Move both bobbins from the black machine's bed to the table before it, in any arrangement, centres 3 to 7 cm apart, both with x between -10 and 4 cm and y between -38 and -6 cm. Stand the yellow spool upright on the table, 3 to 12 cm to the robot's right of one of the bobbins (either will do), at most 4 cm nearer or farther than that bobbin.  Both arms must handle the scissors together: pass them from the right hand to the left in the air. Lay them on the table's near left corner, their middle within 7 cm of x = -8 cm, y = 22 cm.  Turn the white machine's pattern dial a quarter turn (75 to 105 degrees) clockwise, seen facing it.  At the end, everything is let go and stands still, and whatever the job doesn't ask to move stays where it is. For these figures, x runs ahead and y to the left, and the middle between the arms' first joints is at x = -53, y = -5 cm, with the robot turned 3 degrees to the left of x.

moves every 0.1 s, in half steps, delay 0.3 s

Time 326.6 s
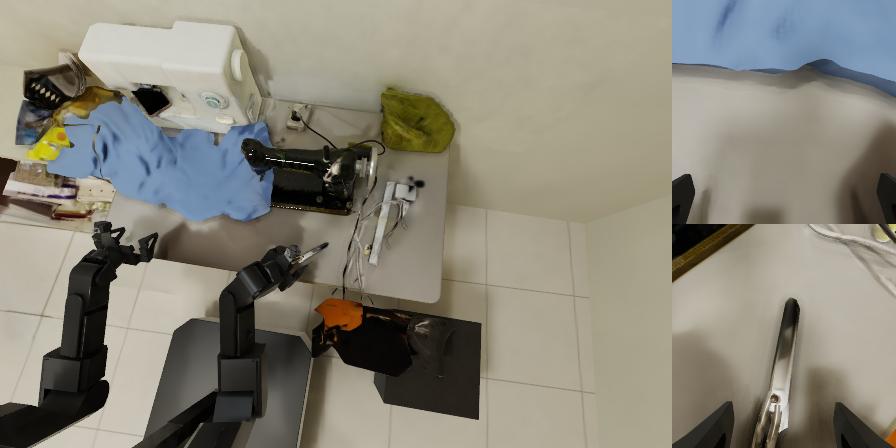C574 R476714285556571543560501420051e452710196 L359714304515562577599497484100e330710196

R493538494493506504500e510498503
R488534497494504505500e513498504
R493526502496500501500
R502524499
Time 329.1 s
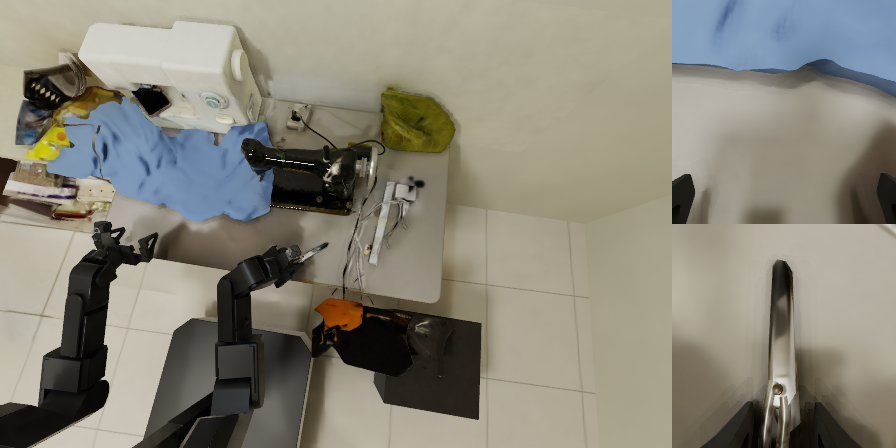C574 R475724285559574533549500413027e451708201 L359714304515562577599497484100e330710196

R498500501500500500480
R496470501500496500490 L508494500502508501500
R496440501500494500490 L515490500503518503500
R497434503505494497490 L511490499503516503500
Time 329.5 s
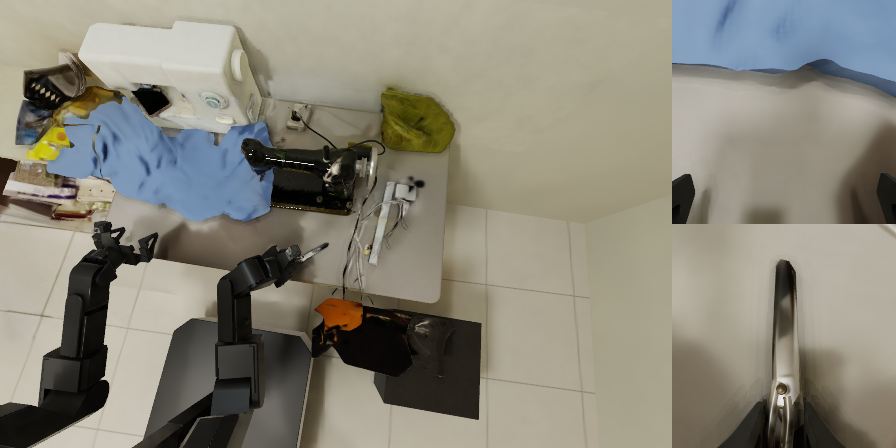C574 R475724286559574533549500413021e451708201 L359714304515562577599497484100e329710196

R495442511510484495490 L510486503503516505495
R483456514511470493490 L523480501503524503495
R483464509509464492490e527506473 L526474504507526504494
R484466504509464492490e528506469 L517474505508524507500
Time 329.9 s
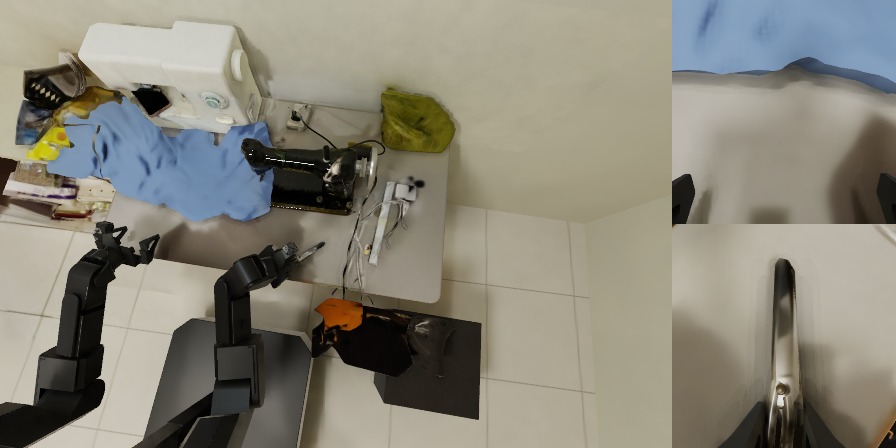C574 R472719285556576533554497416021e451708201 L361714303521562576597498475099e327710197

R477474499507466496490 L524476505507526504495
R480468503507464490490 L524476505505526504500
R482466505509464492490 L519478506505524506495
R478468504509464492490 L520480504507526506500
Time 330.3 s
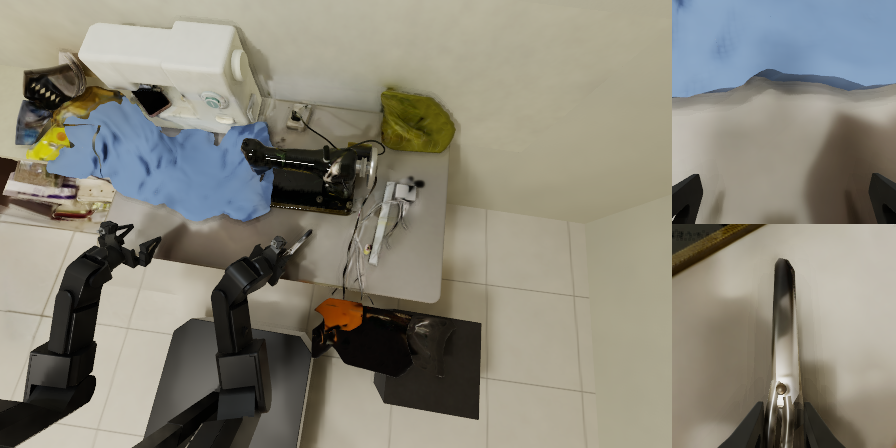C574 R466715289547574548574497433021e456709198 L366711303533561573591501458090e321708200

R479468502507464492490 L522486504505526506495
R476470503506462493490 L519488506503524505500
R480468504509464492490e538494484 L519488506503524505495
R480468503509464492490e538492486 L519488506505524506500
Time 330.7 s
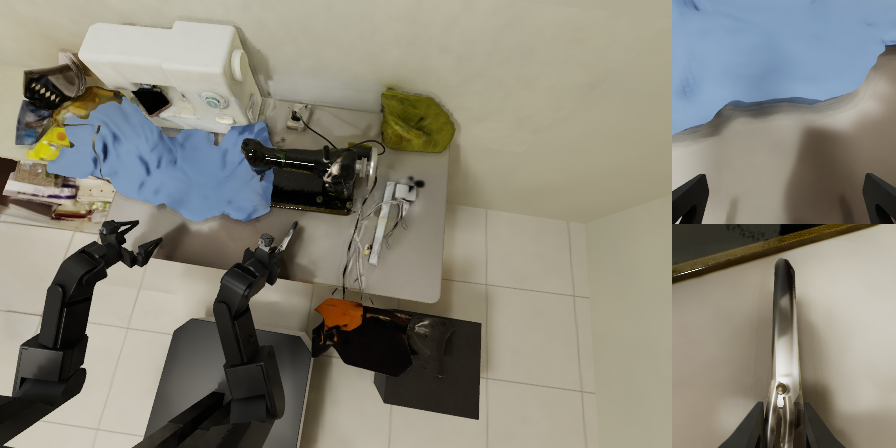C574 R460712290535572560589494455021e463708195 L371707303544559568582505442084e315705205

R475470501506464495490 L517490505505524506495
R480468503506464493490 L520488504503524505500
R479466506509464492490 L519488506503526505500
R477464508509464492490 L519488506505526506500
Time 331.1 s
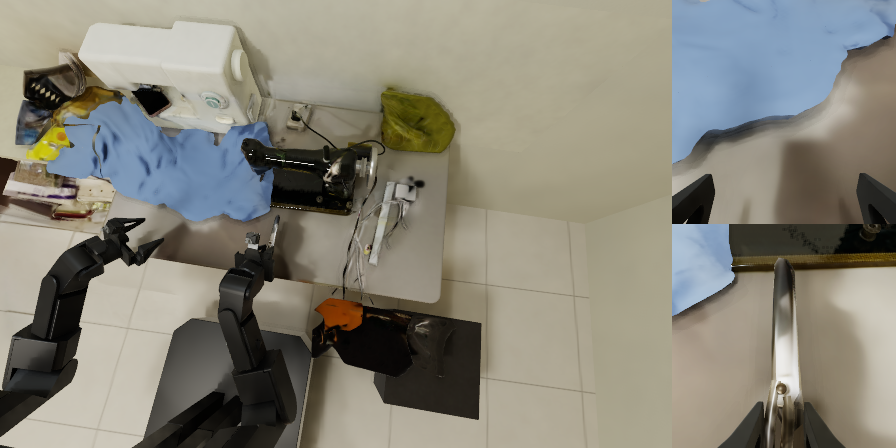C574 R454710292519571568598492481021e471707193 L375704303554558561570509429077e311702211

R476460512510462495490 L515490506502524507494
R478456512511464493490 L520490504503524505494
R480460511509464492490 L519488508505522506494
R472462510508462494490 L517490505503524505500
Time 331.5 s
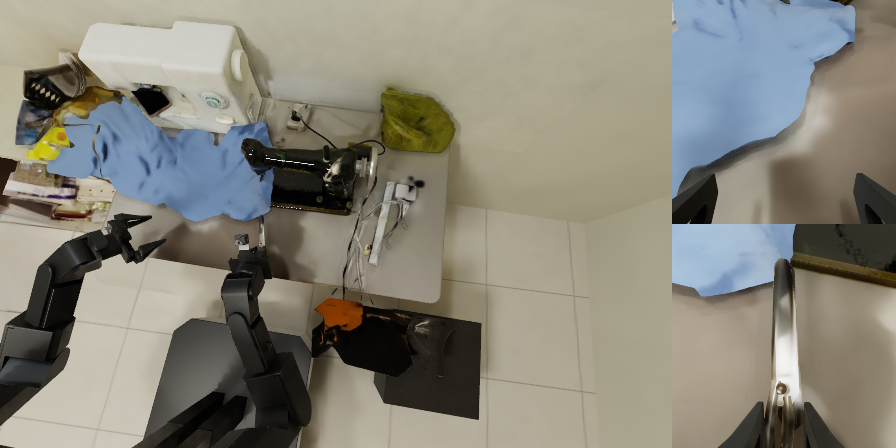C574 R448710292503571571599489507021e480704193 L380701302564558552555512418073e307699218

R478462512509464492490 L517488505502524507495
R478466512508464494490 L514488508502522507500
R478470512506464493490 L517488507503524505495
R480476511505464491490 L517492505503524505500
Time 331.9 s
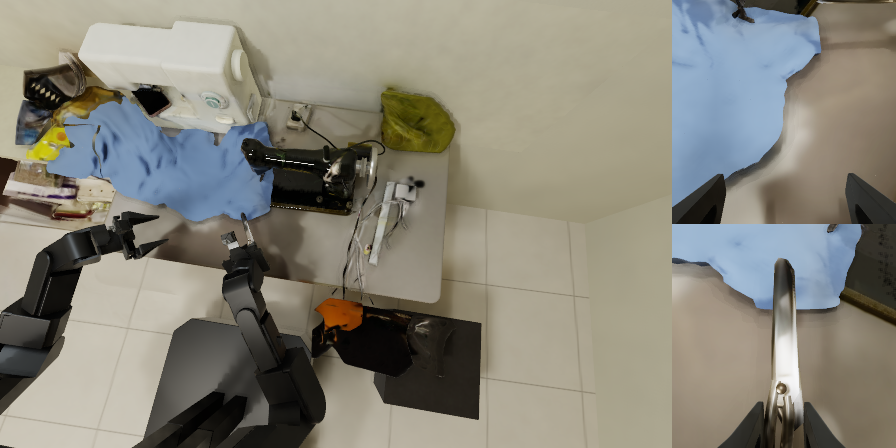C574 R441706293485570570593486534021e488699197 L385698302570558541540516410065e306694226

R480478513506464493490 L515492506502522507495
R481478513506466493490 L517490507503524505500
R482480511504466493490 L517488507503524505495
R480478513504464493490 L514488508503522505500
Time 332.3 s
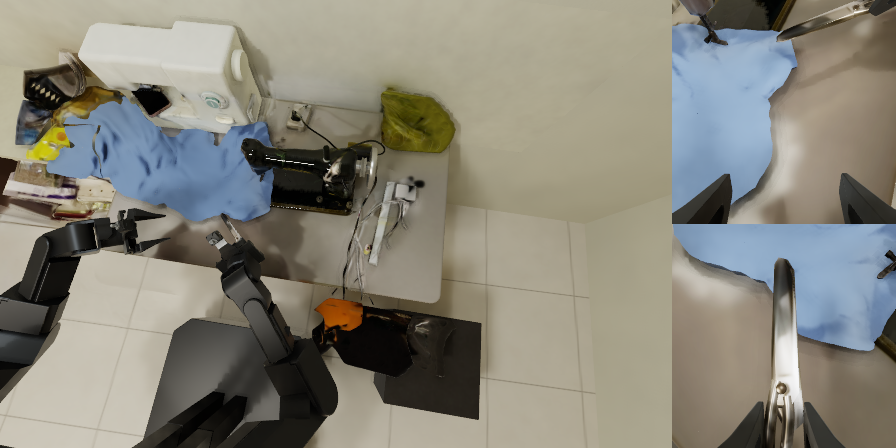C574 R434702294468569565580482558021e494693203 L389695302575559530522520405058e305690234

R481478513504464493490 L515490506502522507500
R481480513504466493490 L517490507502522507500
R483482514504470493490 L517490507503522505494
R486484511502474494490 L515490506501518502494
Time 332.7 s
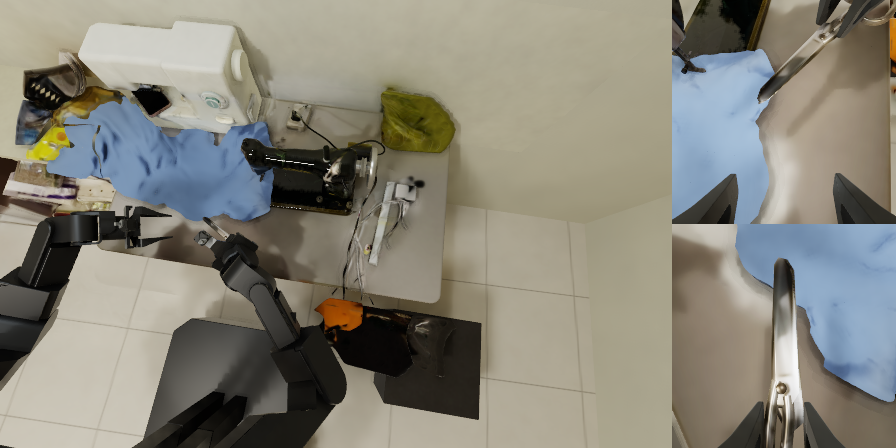C574 R428699295454569555561479577021e498687210 L394692302578560518504523403052e307684243

R491484510501478496490 L513494506499514502500
R495488509503488497490 L512496503499508502500
R496490507503490497490 L514496502500508500500
R489488503502486499490 L517492499500512500500
